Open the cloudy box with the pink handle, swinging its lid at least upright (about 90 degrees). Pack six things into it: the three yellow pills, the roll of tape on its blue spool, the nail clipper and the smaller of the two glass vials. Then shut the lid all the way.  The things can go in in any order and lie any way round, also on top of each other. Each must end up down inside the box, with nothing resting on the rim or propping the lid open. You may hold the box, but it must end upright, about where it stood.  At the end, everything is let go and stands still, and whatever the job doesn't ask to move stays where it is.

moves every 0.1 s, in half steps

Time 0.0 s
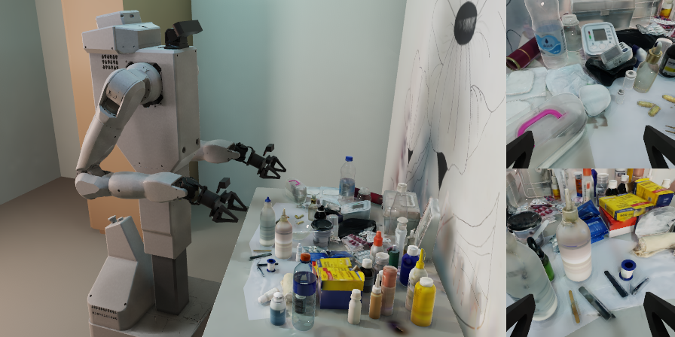C520 R493683629590534471468504405089e345674686 L534687742588536469466502406089e383674792

R511508488501500504500 L502500512499506498500
R522514478503500508500 L503502522497514499500
R539524459503502516486 L508504546497524497500
R552530448505502520486 L509508562496530495500
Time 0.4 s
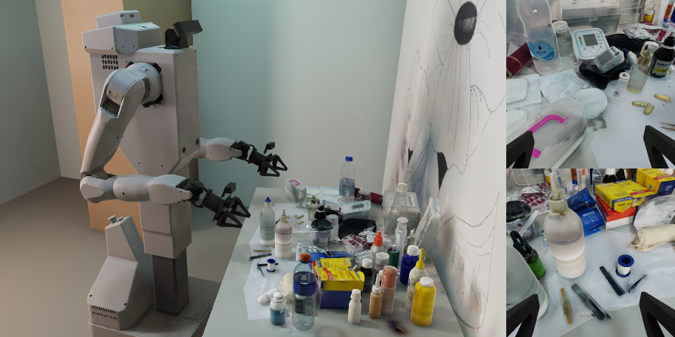C520 R498688624586542472467503406078e352677682 L535686747584532456454500411089e385673801

R562530440505502520483e582532431 L511512573496534495500
R564530435503500520490e584528426 L509512573496538495500
R562532434503500520486 L511512574496540495500
R560532435503502520491 L513512578495540493500
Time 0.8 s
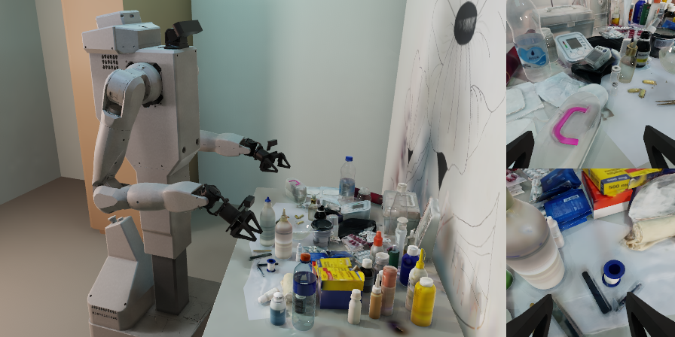C520 R509696611578557473466502406058e368682670 L536687760569526432430498428089e393668821

R557528444503502516491 L514520578495540493500
R552524448503500514500 L516526575496540495500
R540518458501500510500e550500449 L518534564496534495494
R532514465500500506500 L524534551495530493494
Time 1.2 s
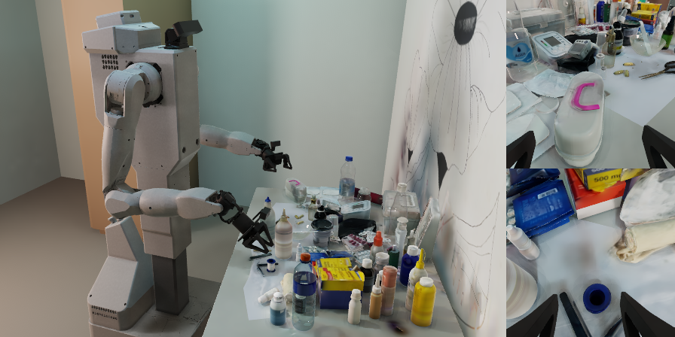C520 R518702601572564473465501406051e381684661 L538693774548521415413500451085e404663834

R521508476 L520532533496520495493
R514506487501500502500 L515532520497514499500
R508502497 L509520507496510499500
L508516506497506499500
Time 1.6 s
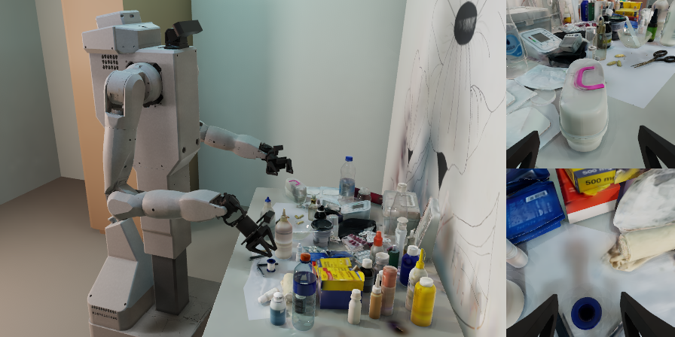C520 R520703599571565473465500406051e384683658 L539700777540518410409500460080e412663835

Re495498487 L508504506
Re495498487 L506496504
R499498496 L504496501
L503496501
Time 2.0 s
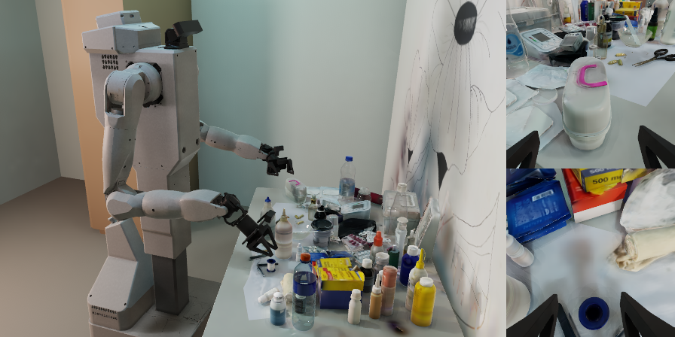C520 R521704600572565474466501406051e383683657 L540700778539518410408500460080e413664835

L503496501
L503496501
hold
hold
hold
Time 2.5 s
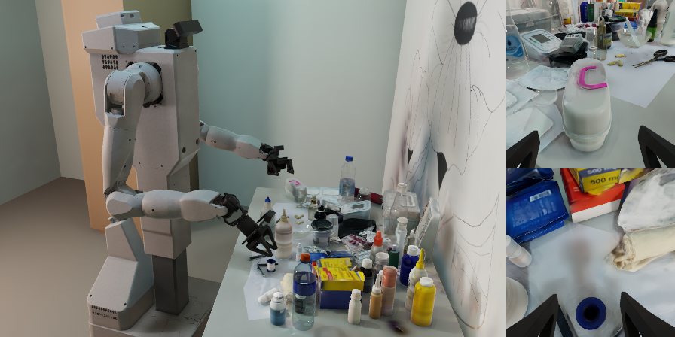C520 R521703600571565474465500406051e383683656 L540700777539518410408500460080e414664835

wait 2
R500508500
R499516498
R499526498 L509510488493502498500
R497532499 L515520478487504494500
R497532499 L526526465485502495500
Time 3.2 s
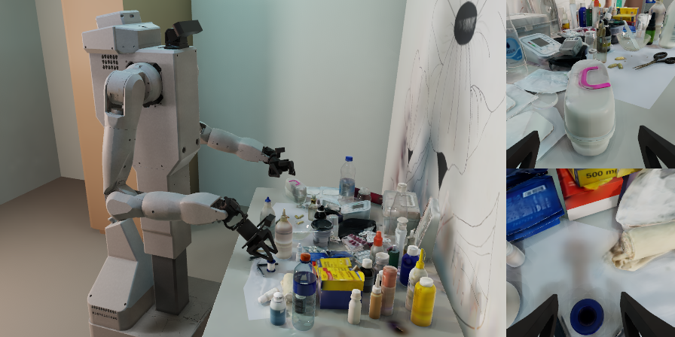C520 R521707598572564473465500406051e383683656 L542702776538512408407501462080e417666833

R498532501 L527524457483502495500
R499528503e492498488 L525514451490502495500
R499522504e491498486 L526506453
R497514499 L522498459
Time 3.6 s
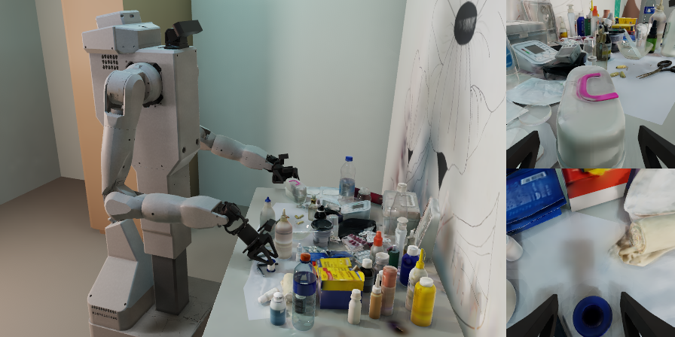C520 R521712600572565474466501406051e382683655 L546705766537506407407500463080e422670825

R497510499 L519498464
R497506499 L512500473
R498506501 L508502480
R498506501501500502472 L502504489499500503475
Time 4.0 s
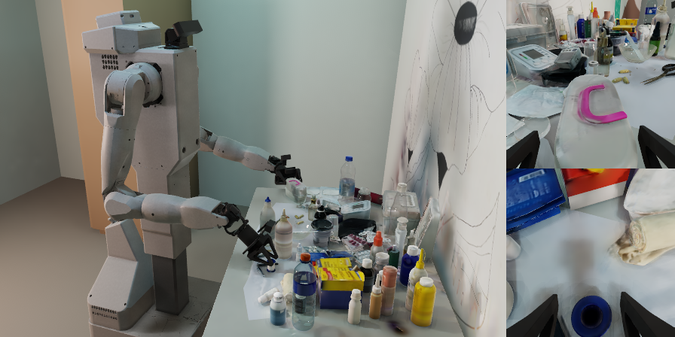C520 R521712599572565474466500406044e382683654 L548705762536506407407501464074e424672823

R498504501501500502472 L501502496499498503475
R498502501500500500485e493498486 L500502500500498500488
R498502501500500500493e492496484 L499504498500498500494
R496484495498500501493 L502500499496500508494
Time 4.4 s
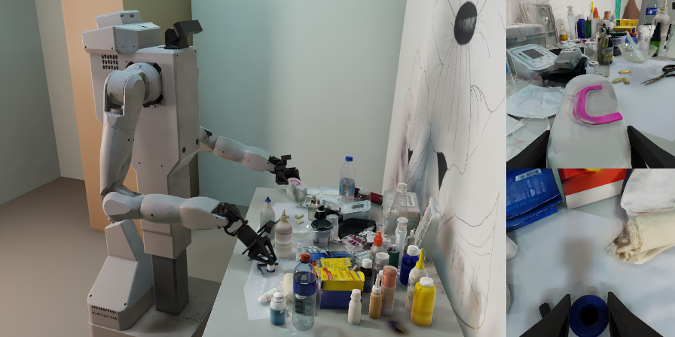C520 R521712598571565474465500406030e381683653 L549705761537505407407500463061e425672823

R498468501500500500493 L502498499495500515494
R496444508502498499490 L505496502491500529504
R494422508502496499490 L508492504485500537500
R489426510506492498490 L510490503482502546500
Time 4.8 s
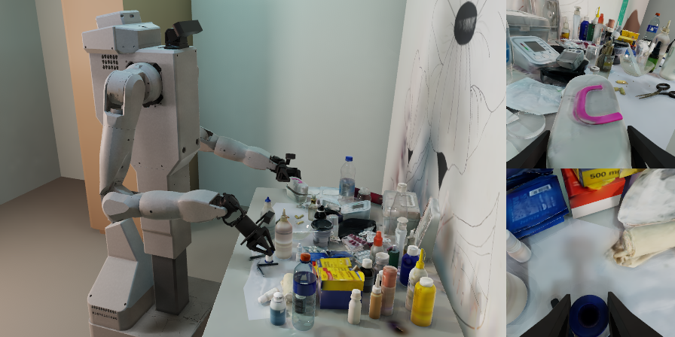C520 R519702600571566476467501406030e380682651 L550703762537504407410475463061e426672823

R484438514509486497490e467486448 L512490504481502553500
R474454516512484498490e455480437 L515492507478502559500
R466460512510482499490 L518492509477502561500
R462462526512476498490 L520496510477502561500
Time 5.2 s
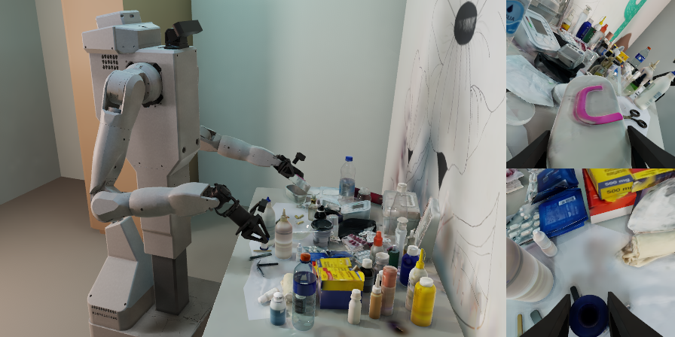C520 R514692603575566491479511403030e373679641 L554701763534504406430434472061e430672822

R461462541516472498490 L522496509477502561500
R458462557518472498490 L523500511479500556500
R458466568516472498490 L522502507481500549500
R462470592516472498490e445462447 L520502508485498541500
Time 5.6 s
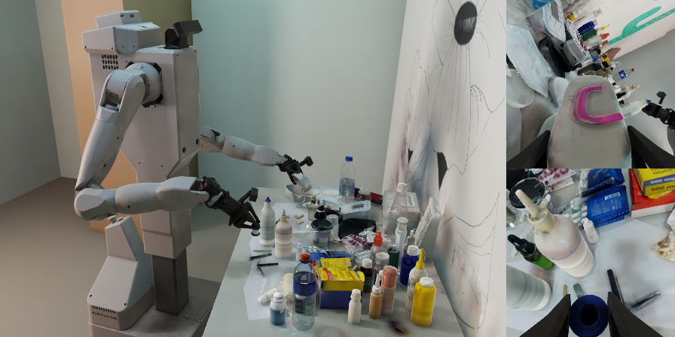C520 R507684615576564514498524403030e363673631 L558701765532504405461409483061e435672821

R464476608517474500490e452466453 L517500505485498535500e521492512
R466478620516474498490 L513500502485500531500e519486523
R468480621516476498490 L509502507490502527500
R470482627516476498490 L516500516493500524500
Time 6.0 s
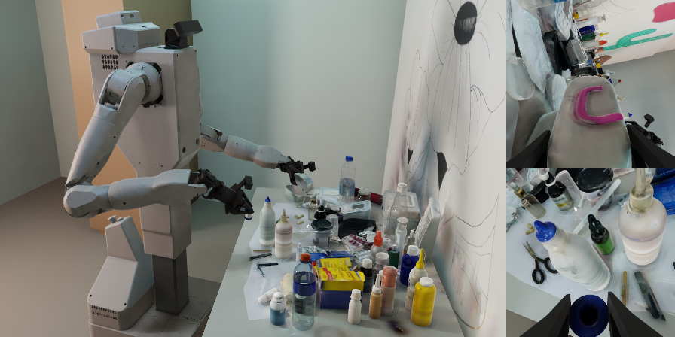C520 R501680638572560534515534407030e356669626 L560701765533501405483402493061e438671822

R470482625516478498490e479478471 L511500507491500522500e527462558
R474482607515482499490e483472457 L508500510494502519500
R474484583510482499490 L515498518498500518500
R484488552506488498490 L515498514495500517500e532460548
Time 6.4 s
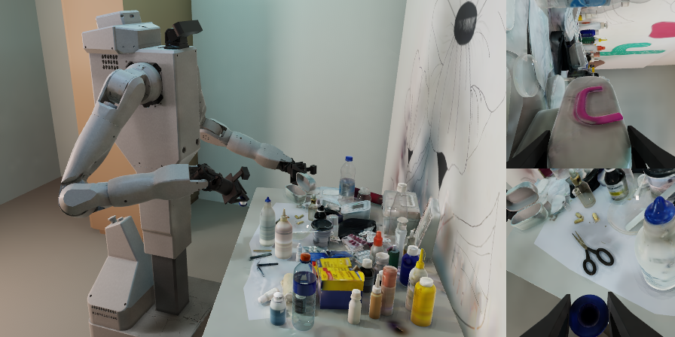C520 R496677658567556549527543414030e353666622 L561702766533500406499400500061e443665831

R491492546506492500490e501480466 L508500506495502517500e531458546
R492496537504494501490e502474453 L510500511496500514500
R492494520502494499490 L511498513496500514500
R502490499 L508498506494500513500e528466531
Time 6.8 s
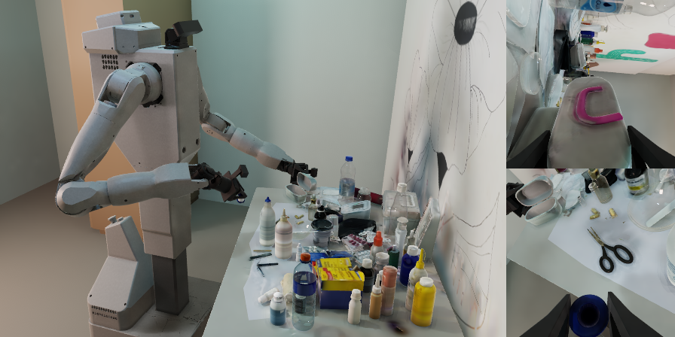C520 R494677664565554553531545416030e353662616 L562703766533499406511401505061e448659837

R501494504e508472455 L505500502498502511500
R499496504e509464442 L512494509500500506500
R497498499 L510496509498498505500e522472522
R502496493 L503496503e517476519
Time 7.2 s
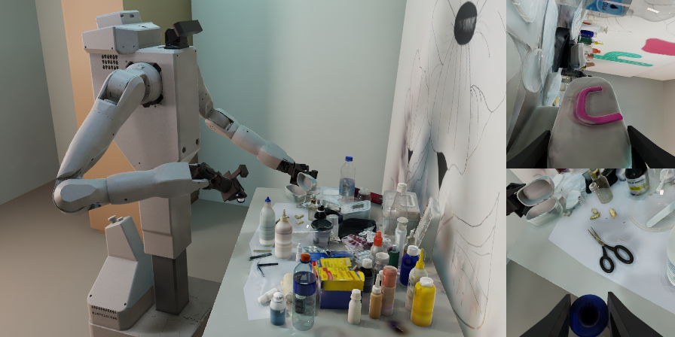C520 R494677664565554553531545416030e354658610 L563704766533499406517402507061e451655841

R501496504e505490483 L503496508
R498500505e504486482 L506492506
R498498501 L503496501
hold
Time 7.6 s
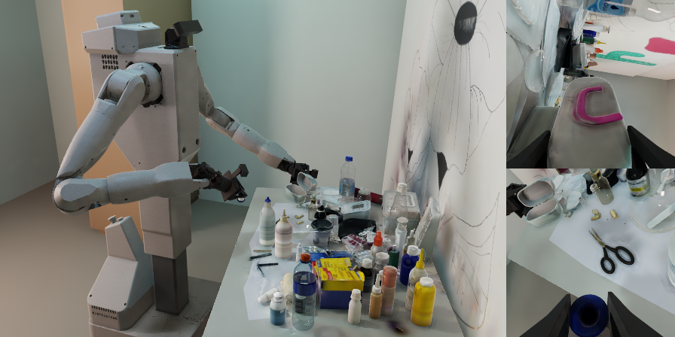C520 R494677665565554554531545416030e354658609 L563704767532500405516401505061e452654842

hold
hold
hold
hold
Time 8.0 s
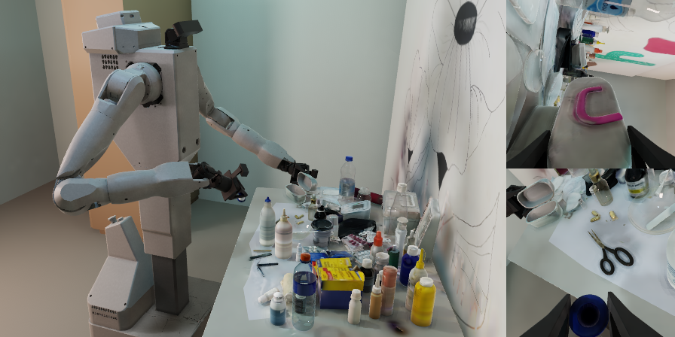C520 R495676664565554553531545416030e355658609 L563703767532500405516402506061e452653842

hold
hold
R510504516498498501490 L500500500512500504514
R519506531496496499490 L500502500524500508514
R537508557493490498490e566514490 L496500501533502510524
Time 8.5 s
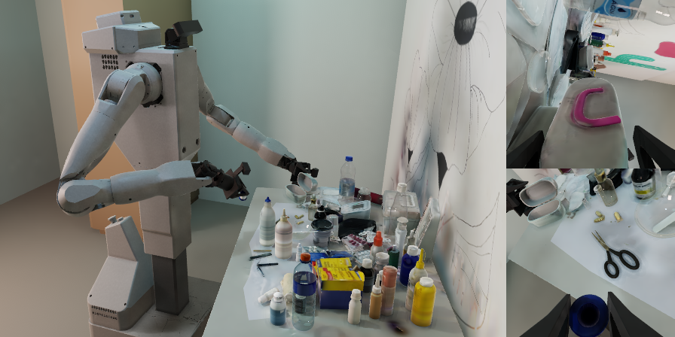C520 R496677670564555554533544416030e359659609 L564703766533510406521402496076e452650845

R550510569489490498490e587518489 L496504506536502511516e515440550
R563512577484486497490e609526496 L486500522524502507508e508446546
R575508588483484495490e623534512 L482496540511504502500
R581508599481484494490e634536521 L479490567
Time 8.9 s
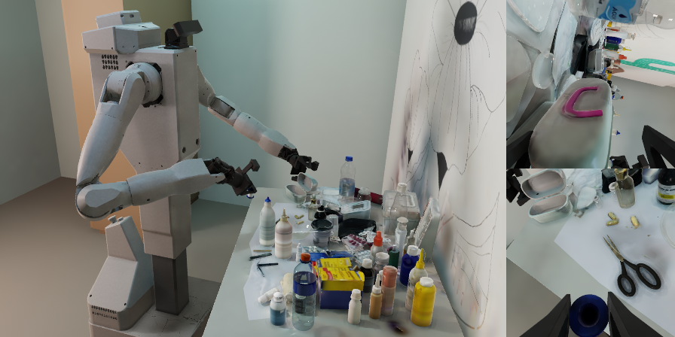C520 R504680682560558554539538416030e373663609 L564699772532521408522404486087e453640853

R584510608481482494490e643532526 L463498581
R581512611479478495490e647524527 L458506574510504499500
R584510608478478493490e653514527 L468502560513506493500
R582508601476478493490e651504521 L478496529516514484500
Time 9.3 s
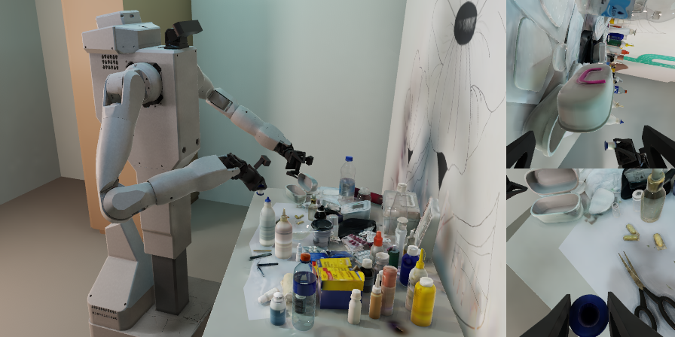C520 R514683697556562555548530417030e392666612 L558698784530524408518404481087e451631861

R576508596476478493490e648494518 L485496512519518476500
R572508589476478493490e644486517 L489496504528522465495e522454520
R570506586476478493490e639478517 L491488503531526455495e528440524
R566506579476478493490e637472516 L491480510538534446492
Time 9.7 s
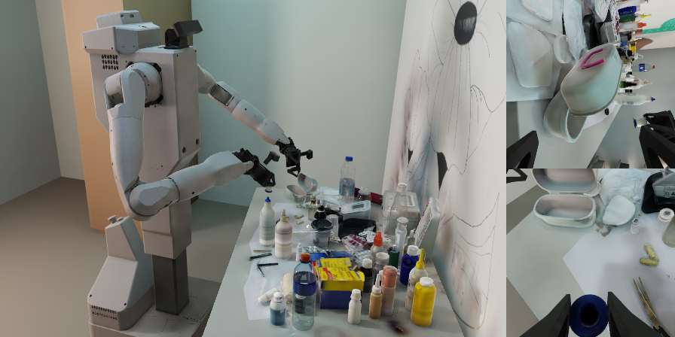C520 R522685711551567554558520421030e411665614 L555697785522534408487408463081e454623864

R564504575476478493490e633466517 L500468511538536440495
R562504569476480493490e627460517 L494474508540536439492
R559502566476480493490e624456520 L490478508540536439495
R557502565476478493490e621452524 L484482510541538441493
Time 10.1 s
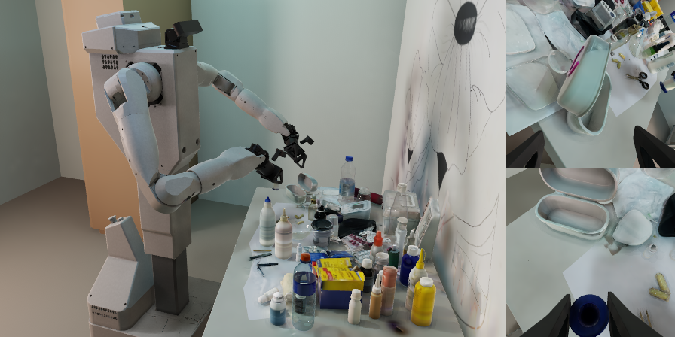C520 R530688723546573551567509427030e430659617 L555690786518549414438438452071e458609868

R557500565478478493490e618448529 L483484512543538442495
R551498556481482494490e605446527 L487488511533528455495
R544498548483486495490e591448525 L490492508524520466500
R540496543486486496490 L492496507522516471500
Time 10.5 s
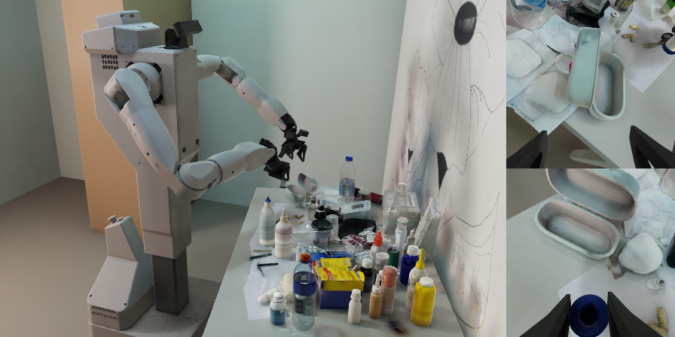C520 R537689733542578547576499435030e448650621 L554686788520560422415471456066e462593871

R539498539488488496490 L489498506520516474500
R538506542488488496490 L487500507519516476500
R535512547486486496490e580438535 L493498509519516476500
R544520552484484497490e588430546 L495496504514512480494
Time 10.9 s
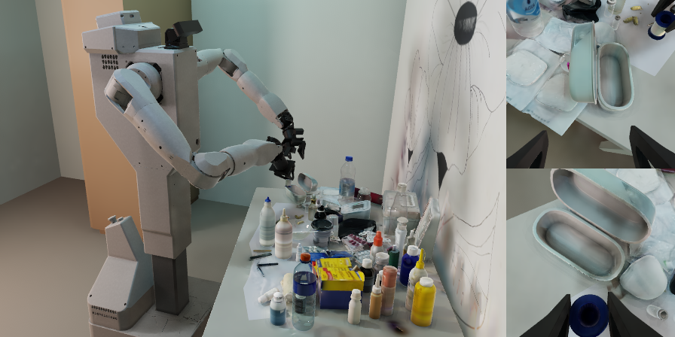C520 R542693741538581544582493443030e460643628 L553684788523565427407492464065e465583871

R562516555483484495490e589430560 L493500505512510485494
R565512545487490494490e569450563 L493504505507506491500
R554504538496494495490 L495504504506504494500
R527512522 L496506501
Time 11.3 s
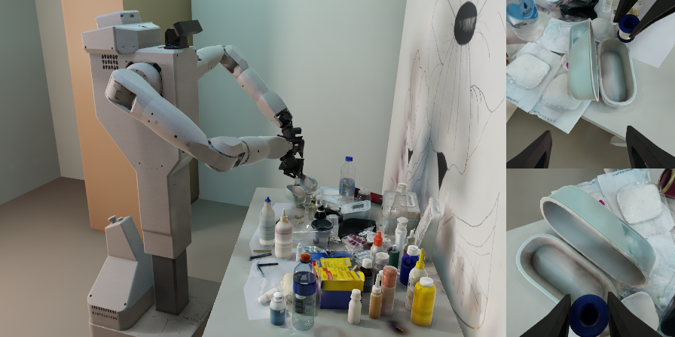C520 R553694750538582542585487449030e472633637 L553684789524567429405499468060e467579870

R518520509496500499490 L496506501
R504518501 L496506501
R501506502 L498506501
R499502503 L499506503
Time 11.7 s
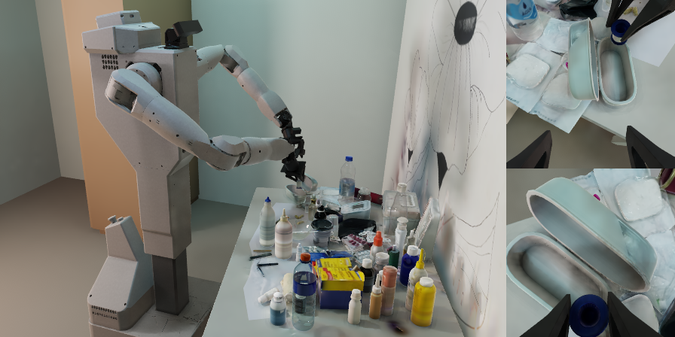C520 R554698749538583540585486449030e473633639 L552684789524567430405500468060e467578870

L498506501
L499502503
R499502503 L500502500e504494499
R499502503
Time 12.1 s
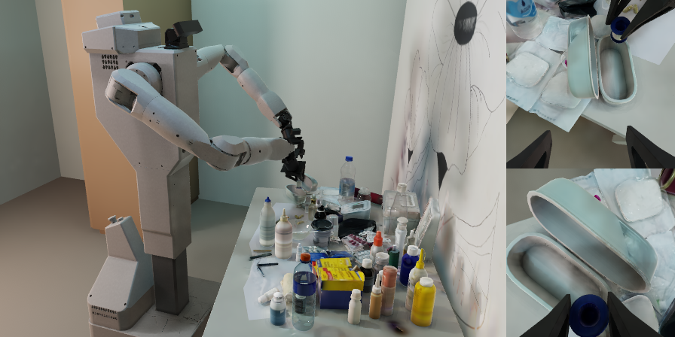C520 R554698749538583540585486449030e473633640 L552685789524567430405500468060e467578870

hold
hold
L504496499
L504494499
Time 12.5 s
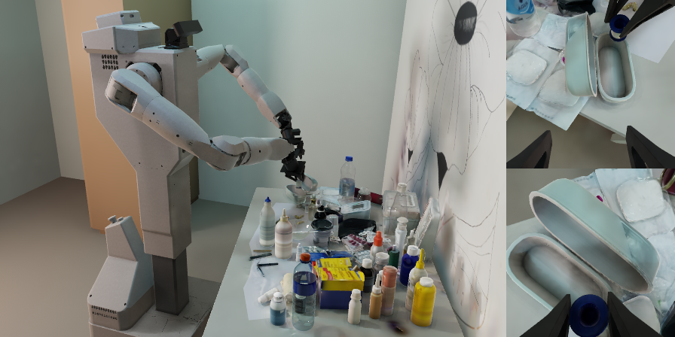C520 R554698750538583540585486449030e473633640 L551685789524568430405500468060e467578870

hold
hold
hold
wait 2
R496508501500498500490
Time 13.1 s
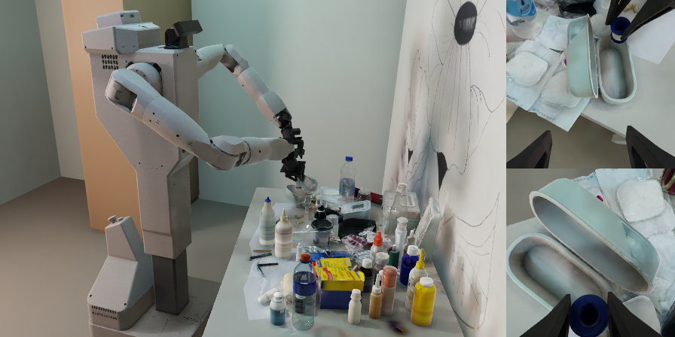C520 R554698750538583540585486449030e473633640 L552685789524567430405500468060e467578870

R496516499
R496526499500498500490
R496536499500496500490
R496536499
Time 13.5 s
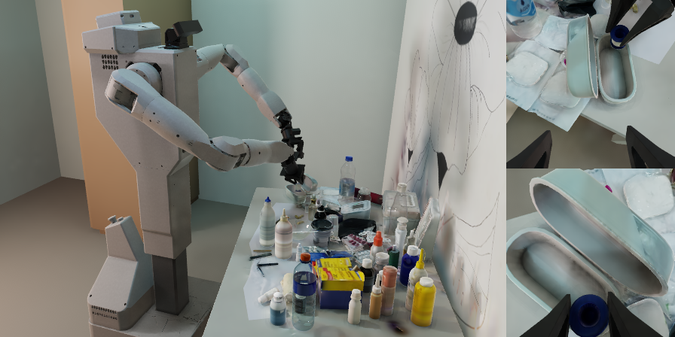C520 R553703750537583541586486451030e472634640 L552685789524567430405500468060e467578870

R499530498
R500522500
R502520499e490518508
R499520498e487520507
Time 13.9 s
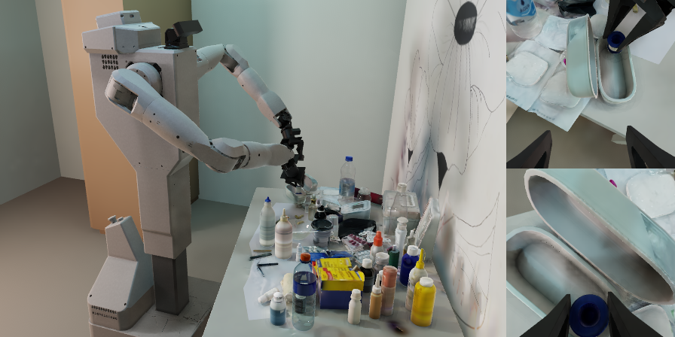C520 R554705750538582542586485451030e472636642 L552685789524567430405500468060e467578870

R494520496
R492518494
R496510495
R502504495500502500514
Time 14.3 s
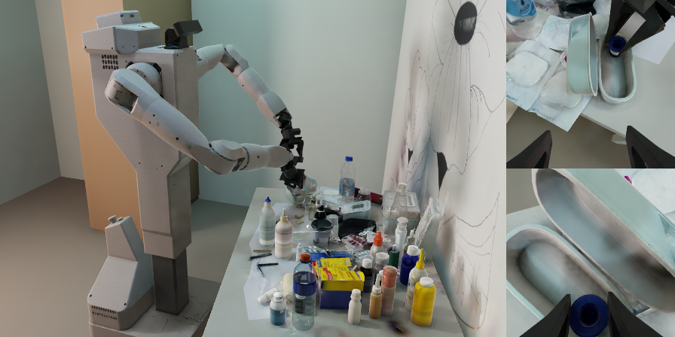C520 R553707751537583542586486451031e471638642 L552685789524567430405500468060e467578870

R502502495500502500507
R501502496
R501502496
hold
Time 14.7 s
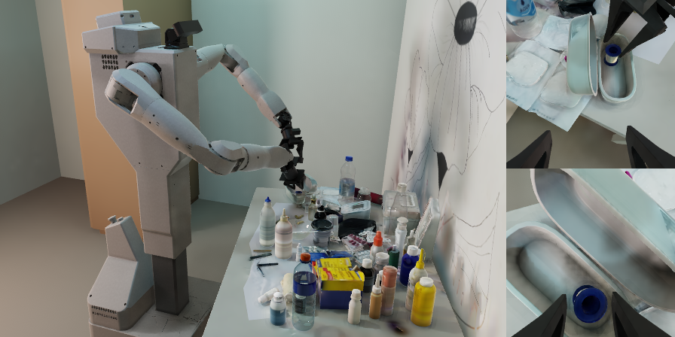C520 R553708750537583542586486451037e470638642 L552685789524567430405500468060e467578870

hold
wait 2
R498480501
R496460499
R487438494500498500500
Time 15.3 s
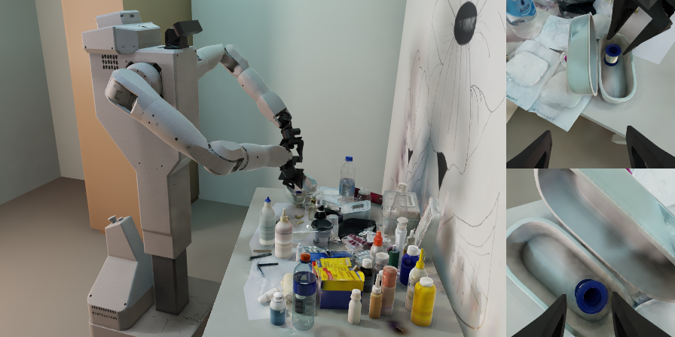C520 R551705749536584541586487451037e470637640 L552685789524567430405500468060e467578870

R484422491
R467426465500492500500
R448440442498488501500
R441460410494488502500
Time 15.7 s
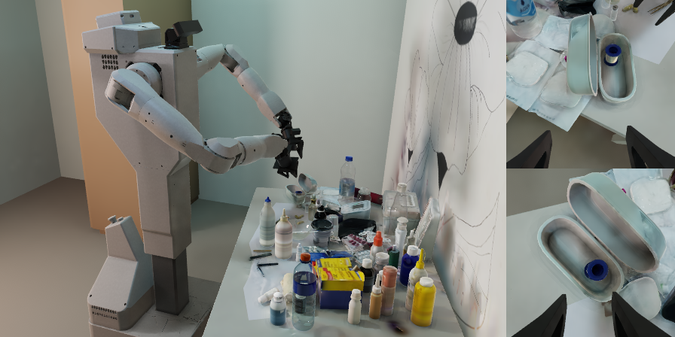C520 R543691743534584543589487456037e468631628 L552685789524567430405500468060e467578870

R441476393494488502500
R441482387494488502500
R445478386496488501500
R448476387498488501500
